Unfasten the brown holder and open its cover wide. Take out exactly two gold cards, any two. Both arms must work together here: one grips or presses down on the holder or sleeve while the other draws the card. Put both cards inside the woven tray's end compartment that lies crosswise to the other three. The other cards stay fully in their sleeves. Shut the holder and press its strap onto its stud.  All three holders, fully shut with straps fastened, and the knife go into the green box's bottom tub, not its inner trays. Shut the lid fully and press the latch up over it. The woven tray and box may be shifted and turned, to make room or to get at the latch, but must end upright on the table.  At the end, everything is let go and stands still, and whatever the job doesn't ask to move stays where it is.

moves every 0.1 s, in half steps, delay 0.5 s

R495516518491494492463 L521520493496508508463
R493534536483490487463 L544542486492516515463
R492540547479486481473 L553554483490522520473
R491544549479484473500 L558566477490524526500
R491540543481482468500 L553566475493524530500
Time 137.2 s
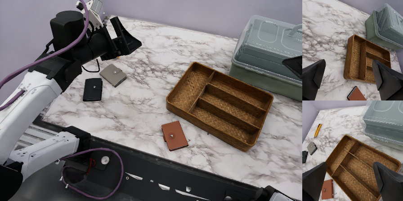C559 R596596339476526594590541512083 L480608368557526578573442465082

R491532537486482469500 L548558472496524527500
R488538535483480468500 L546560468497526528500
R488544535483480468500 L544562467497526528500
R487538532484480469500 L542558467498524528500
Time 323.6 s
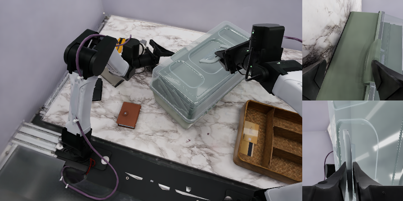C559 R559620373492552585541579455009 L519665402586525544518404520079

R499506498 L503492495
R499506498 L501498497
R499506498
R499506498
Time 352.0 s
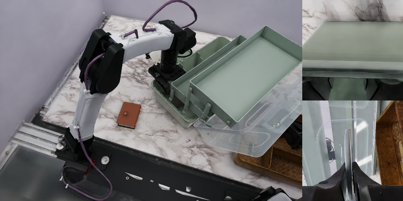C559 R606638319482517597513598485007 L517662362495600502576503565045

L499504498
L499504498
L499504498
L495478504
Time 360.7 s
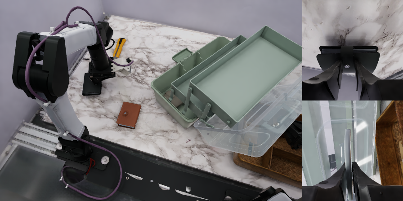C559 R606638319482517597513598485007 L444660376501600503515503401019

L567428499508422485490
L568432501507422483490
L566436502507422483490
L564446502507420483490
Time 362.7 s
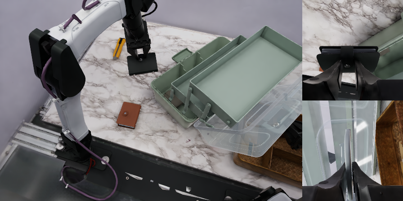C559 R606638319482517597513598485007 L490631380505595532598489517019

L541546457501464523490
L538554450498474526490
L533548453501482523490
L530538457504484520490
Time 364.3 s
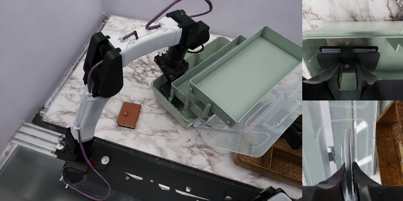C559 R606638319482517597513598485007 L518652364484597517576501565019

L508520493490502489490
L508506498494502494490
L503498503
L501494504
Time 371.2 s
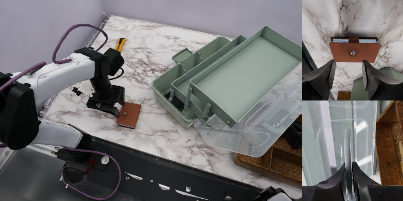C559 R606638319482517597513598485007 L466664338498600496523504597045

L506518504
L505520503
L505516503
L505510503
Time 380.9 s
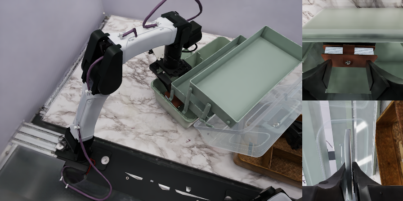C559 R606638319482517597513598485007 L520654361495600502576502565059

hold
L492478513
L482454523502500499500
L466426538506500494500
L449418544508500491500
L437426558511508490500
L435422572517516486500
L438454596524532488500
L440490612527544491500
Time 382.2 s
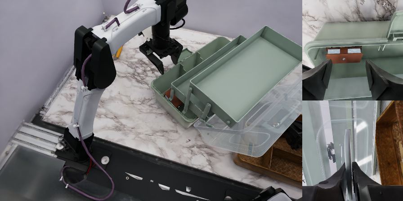C559 R606638319482517597513598485007 L510639378504599511576490564059

L422582635528558514500
L416578630530556515500
L408568626533556517500
L401564624534554521500
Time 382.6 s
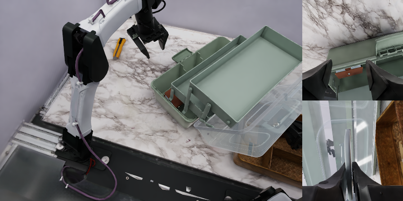C559 R606638319482517597513598485007 L497640396509597523587481545059

L396566620533552523500
L393570617529550526500
L386572610528548529500
L383568605529548531500
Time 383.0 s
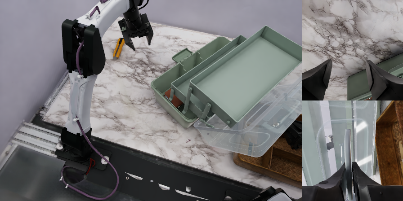C559 R606638319482517597513598485007 L484649412509595531595483525059

L423548580524538522500
L464530552517528513500
L501522529510520505500
L520522517507514502500
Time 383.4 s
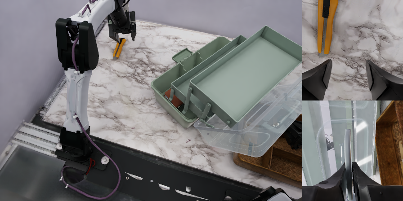C559 R606638319482517597513598485007 L464657430506590543600493501059

L521524514504510499500
L521524512504508499500
L519522506
L512520505
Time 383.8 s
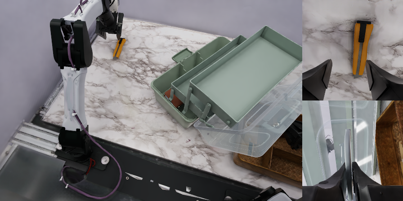C559 R606638319482517597513598485007 L451660438503587549599503489059

L505512503
L499502503
L496498501
L496498499
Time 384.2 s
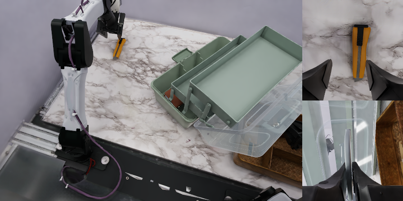C559 R606638319482517597513598485007 L453661440505586551599503485059

L495498497
L497498497
L497498497
L499496498
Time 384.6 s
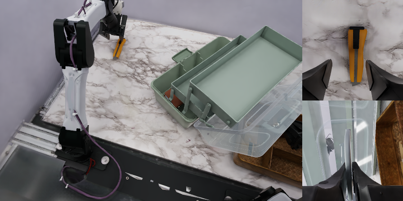C559 R606638319482517597513598485007 L454663440506586551599503484059

L499494498
L499496498
L499496498
L499496498
L499496498
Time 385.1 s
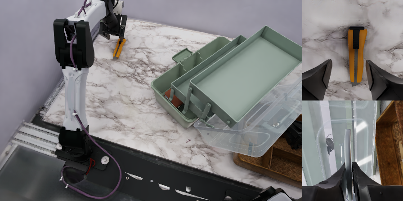C559 R606638319482517597513598485007 L454663440506586551599503484059

L499496498
L499496498
L499496498
L499496498
L509510508
L518524517504502499500
L516522518
L521532525506502498500
L525544526
L527552525504502499500
L524548522
L518538522
L512530524
L507530523
L505532523
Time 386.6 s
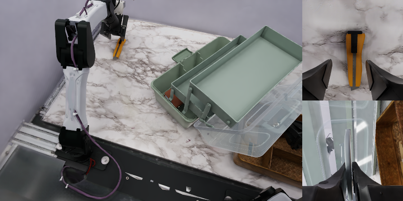C559 R606638319482517597513598485007 L456666442507585552598503483059

L507526527
L508518531
L508508531508500499500
L507502527508500499500
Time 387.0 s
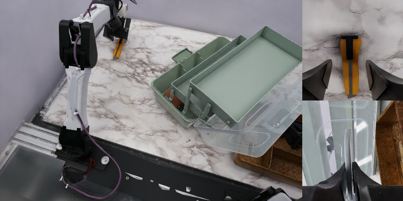C559 R606638319482517597513598485007 L458670443507585552598503482059

L505500523508500499500
L507500523506500500500
L507500523506500498500
L507500521506500498500
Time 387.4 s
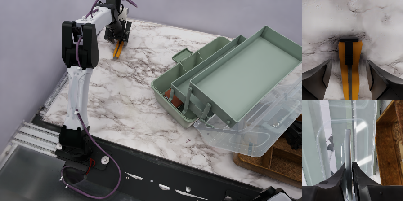C559 R606638319482517597513598485007 L458674444507586551598503482059

L505502515
L504504507
L504500505
L504498505
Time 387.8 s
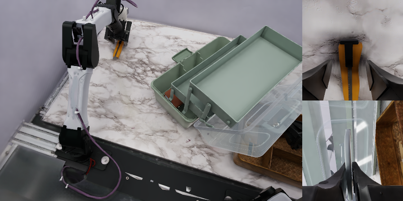C559 R606638319482517597513598485007 L458674444507585552598503482059

L503496503
L503498503
hold
hold
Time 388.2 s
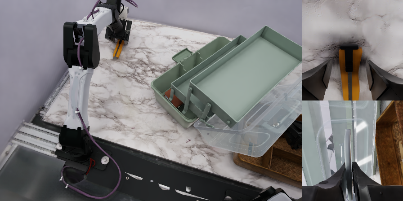C559 R606638319482517597513598485007 L458674446507585553598503482059

hold
hold
L499500498500500500493
L499500498500500500493
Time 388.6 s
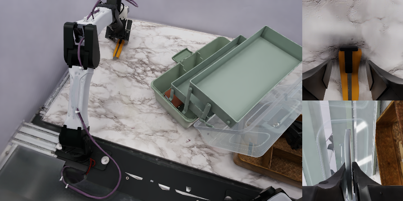C559 R606638319482517597513598485007 L458674447508584554598503482059

L499500498500500500486
L499502498498500501486
L499502496498500501486
L499502496498500501486
L499500498498500501486
L499500496498500501486
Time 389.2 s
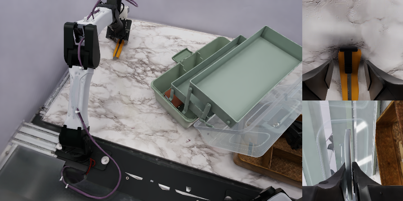C559 R606638319482517597513598485007 L459674447508584554598502482050

L499500496498500501493
L499500496498500501493
L499502496498500501493
hold
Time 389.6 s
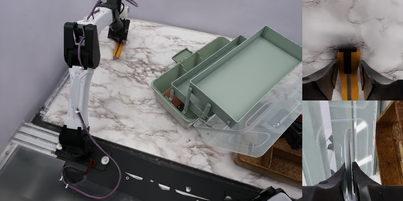C559 R606638319482517597513598485007 L459674447508584554598502482036

hold
hold
L499480498
L499460498
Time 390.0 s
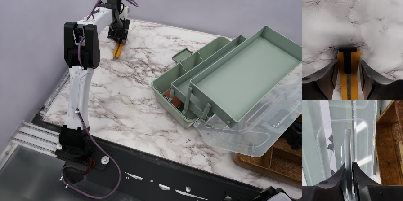C559 R606638319482517597513598485007 L459674447508584554598502482036

L499428498510498499490
L501402497522498497490
L519388469526486496490
L540352454534476493490
L538354475538478494490
L552350473539470491490
L548368461537460490490
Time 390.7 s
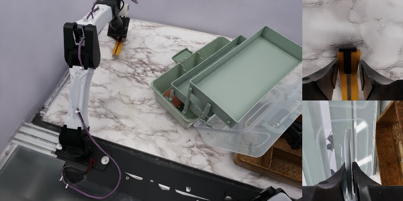C559 R606638319482517597513598485007 L459671446507585553598502482036

L549390430529448491490
L552386414527442491490
L552386420529444491490
L539398426527446491490
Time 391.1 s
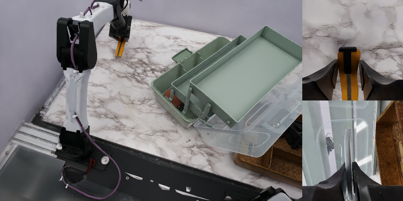C559 R606638319482517597513598485007 L467656437506580560599501488035

L519420429523446493490
L494450449516456497490
L494460447514456498490
L502458441514456498490
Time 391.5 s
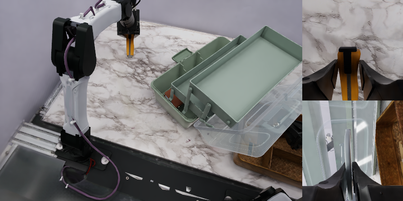C559 R606638319482517597513598485007 L478644426497575566600498507035

L513452429518454496490
L527442420520456496490
L525432422523452495490
L515428430525450494490
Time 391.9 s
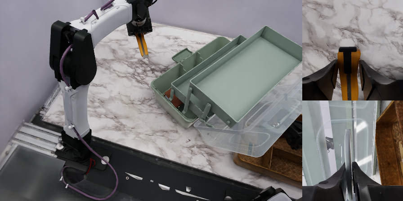C559 R606638319482517597513598485007 L485637417487571569597494524035

L512428433527448493490
L511446431524448496490
L510462434519450500490
L513502441513458508490
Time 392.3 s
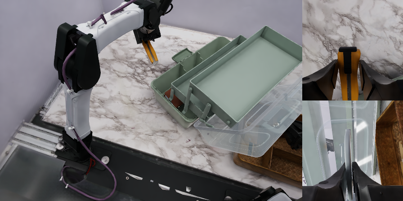C559 R606638319482517597513598485007 L494636405478570567592493538035

L508532447507466517490
L502552455504476520490
L505552463505482522490
L510538465506488513490
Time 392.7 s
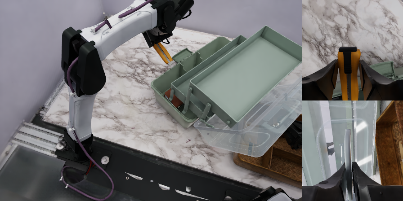C559 R606638319482517597513598485007 L502626394470566569582481553035

L516526463508492506490
L521514460508494499490
L522512457507496496490
L517518457493498492490
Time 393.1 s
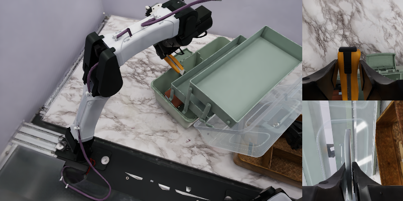C559 R606638319482517597513598485007 L508633387461566564577485562035

L512524460479502486490
L506524467465504482490
L505518471460506479490
L505508475457508476490
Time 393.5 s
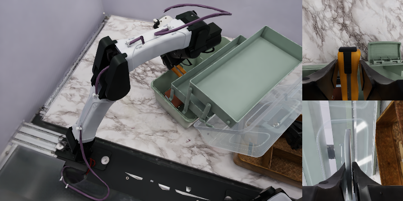C559 R606638319482517597513598485007 L516638379462566565575482563035

L505500477455510472490
L512498473457510470490
L517494469458512467490
L515486474471510474490
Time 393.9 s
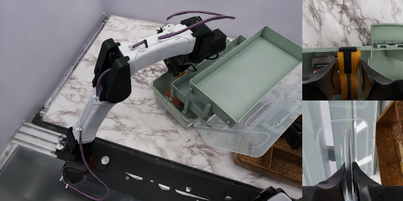C559 R606638319482517597513598485007 L520644373468577555575485565035

L512488479476508478490
L510490480479508481490
L511494482482506485490
L508494485487506487490
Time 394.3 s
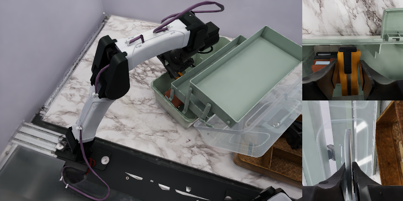C559 R606638319482517597513598485007 L521648370478591536574491566035

L506498487486504490490
L505502488486504490490
L503508489485504492490
L503512491483504493490
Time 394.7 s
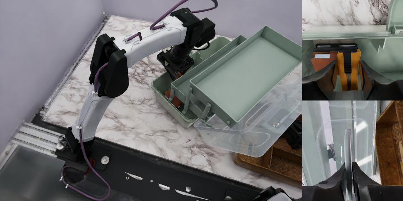C559 R606638319482517597513598485007 L522649369485595527575493566036

L503510491486504494490
L501508491491504497490
L499504496495504497490
L496500501
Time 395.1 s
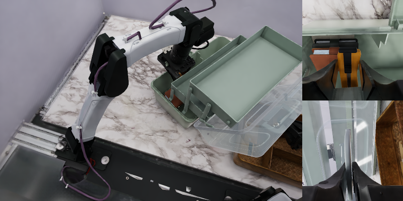C559 R606638319482517597513598485007 L523649368488597523575494565035

L496500501
L496500499
L494500500
L494502500
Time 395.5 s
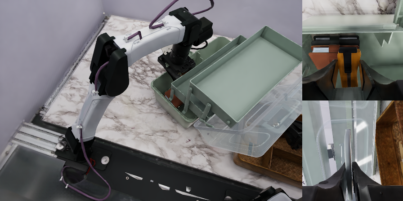C559 R606638319482517597513598485007 L524650366490598518576495565035

L493502498
L493500498
L495498497
L496494501
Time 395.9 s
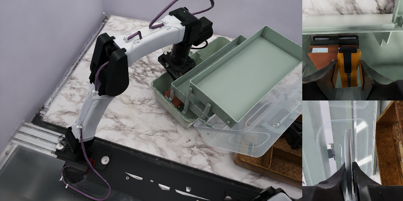C559 R606638319482517597513598485007 L525650367491598518576495564035

L496494501
L496494501
L496494501
L498492501
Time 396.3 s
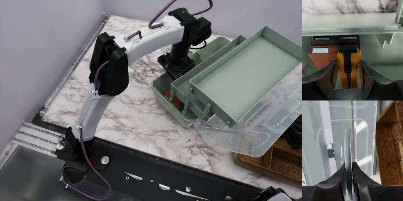C559 R606638319482517597513598485007 L524651366492598516577496564035

L499492503
L499492503
L499492503
L498492501
L498494501
L500496500
hold
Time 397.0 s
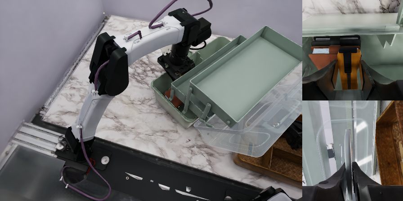C559 R606638319482517597513598485007 L524652366491598516577497564035

hold
hold
L500502500498498501514
L500502500498498501511
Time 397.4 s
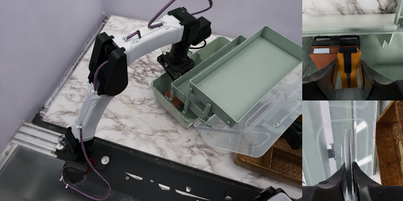C559 R606638319482517597513598485007 L524651367491598517577495564035

L502500499498498501509
hold
hold
L503502501
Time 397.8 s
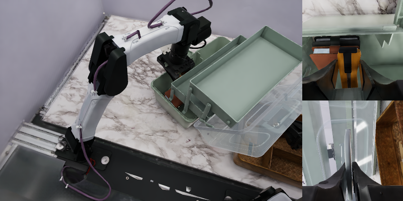C559 R606638319482517597513598485007 L524651367491598517577495564036

L502506499
L502508499
L502508499
L502510499
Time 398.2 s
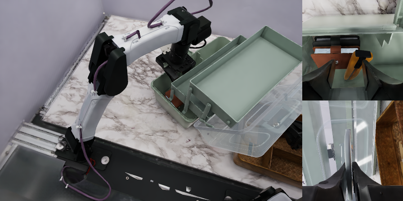C559 R606638319482517597513598485007 L524650367492598518576495564046

L494484508489502487500
L486454515482504470500
L467426540490506463500
L449400563506506460500
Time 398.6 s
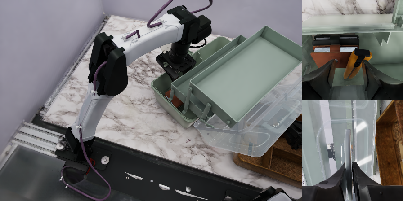C559 R606638319482517597513598485007 L524649367492598518576495565046

L437402585521512453500
L437420598530516448500
L434464616532520443500
L438496634534522443500
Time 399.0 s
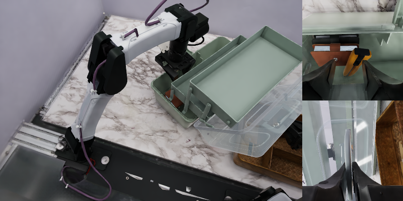C559 R606638319482517597513598485007 L522648369498599510574495567046

L463522632539526437500
L486526624544530433500
L523532598552532426500
L551528580558532425500
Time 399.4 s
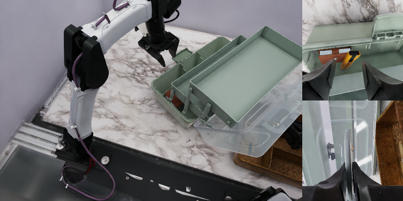C559 R606638319482517597513598485007 L508637383518597518570475567046

L573530558561532421500
L586522550565530420500
L591522542566526420500
L593532533562524419500
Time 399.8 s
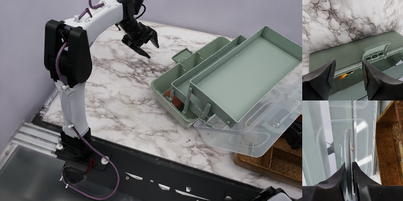C559 R606638319482517597513598485007 L497648400541588525562453563046

L573520523551518437500
L552498512542516453500
L537472505533512466500
L526452502528512476500
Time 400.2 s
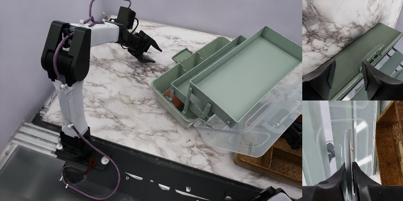C559 R606638319482517597513598485007 L505659405567566534549426546046

L518456498524510484500
L512472492517508488500
L510480491514508491500
L510484491510506493500
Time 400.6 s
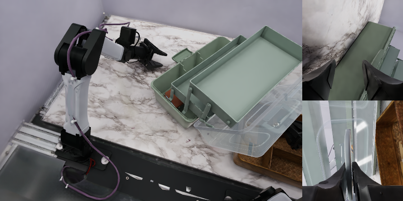C559 R606638319482517597513598485007 L511668408579548538535414537046

L506486494509506495500
L506488498508502498500
L502492499
L498498501
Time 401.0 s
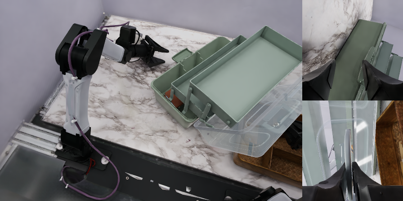C559 R606638319482517597513598485007 L512664409583540540530409530046

hold
L497496503
L497496503
L499496503
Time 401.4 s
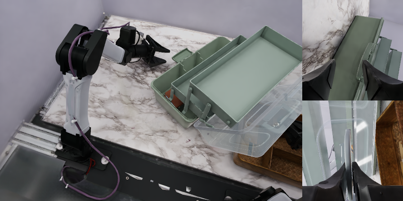C559 R606638319482517597513598485007 L514662408585537539528408526046

L499496503
L499496503
L497496503
L499496503
L499498503
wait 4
R499476504497500499494 L500502500498500501493
